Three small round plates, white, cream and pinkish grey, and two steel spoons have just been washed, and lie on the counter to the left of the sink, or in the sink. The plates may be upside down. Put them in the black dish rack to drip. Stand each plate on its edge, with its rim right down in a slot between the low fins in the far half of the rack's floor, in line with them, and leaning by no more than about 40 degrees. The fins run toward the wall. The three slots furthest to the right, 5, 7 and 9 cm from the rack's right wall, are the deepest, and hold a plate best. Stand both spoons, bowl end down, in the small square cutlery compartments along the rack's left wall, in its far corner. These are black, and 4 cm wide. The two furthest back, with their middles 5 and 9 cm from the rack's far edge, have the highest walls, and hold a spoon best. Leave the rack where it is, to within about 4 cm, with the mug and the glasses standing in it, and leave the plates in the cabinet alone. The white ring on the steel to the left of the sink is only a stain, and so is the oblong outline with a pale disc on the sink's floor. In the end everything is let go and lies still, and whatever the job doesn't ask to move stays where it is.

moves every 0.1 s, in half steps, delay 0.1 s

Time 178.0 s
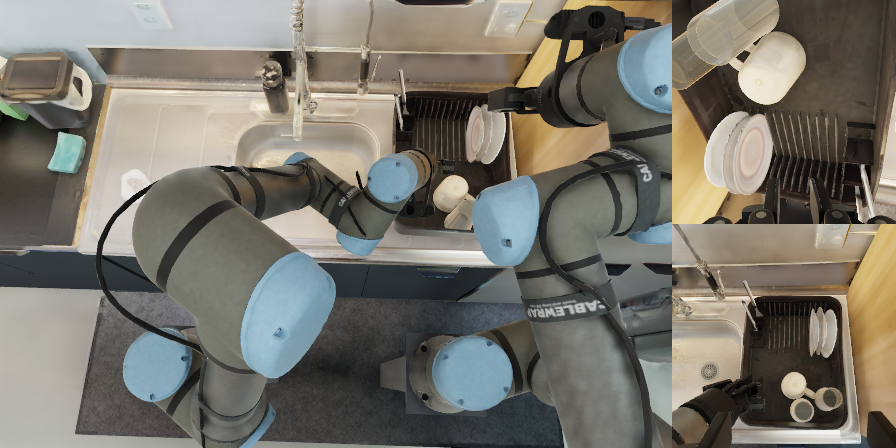C571 R572651347501589546600501497088 L553734364537581546407531521023

hold
hold
hold
hold
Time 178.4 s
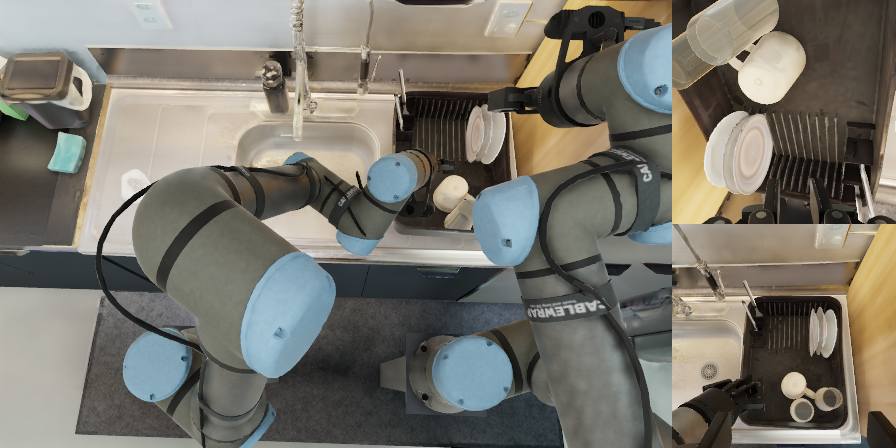C571 R572651347501589546600501497088 L553734364537581546407531521023

hold
hold
hold
hold
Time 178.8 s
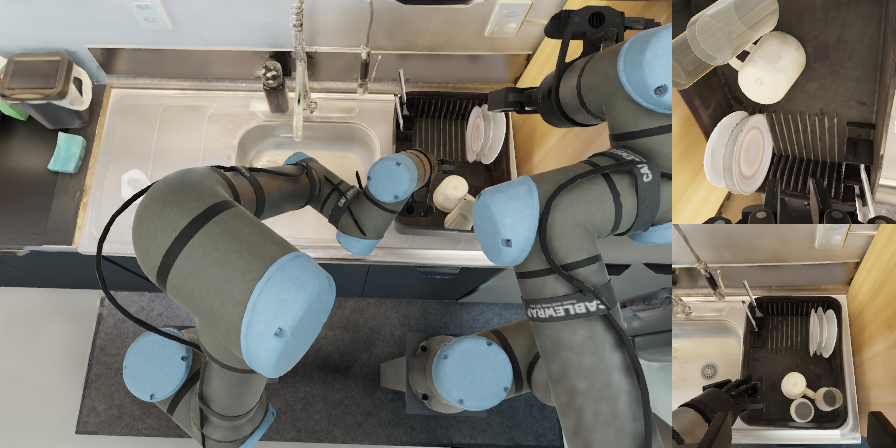C571 R572651347501589546600501497088 L553734364537581546407531521023

hold
hold
hold
hold
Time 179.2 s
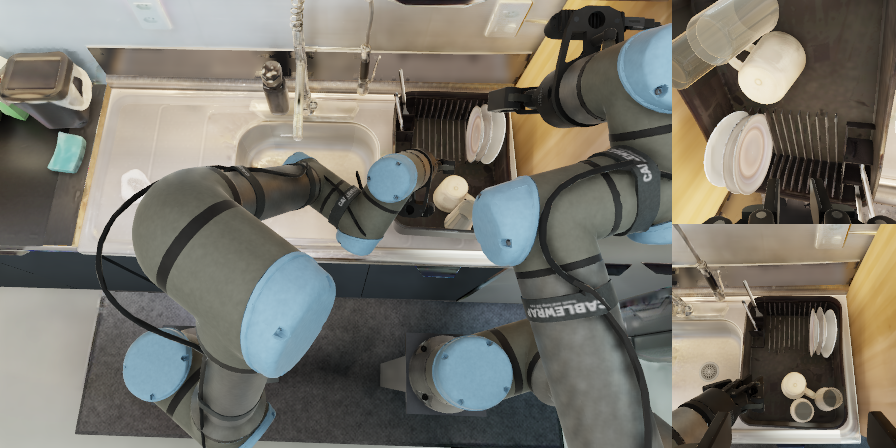C571 R572651347501589546600501497088 L553734364537581546407531521023

done
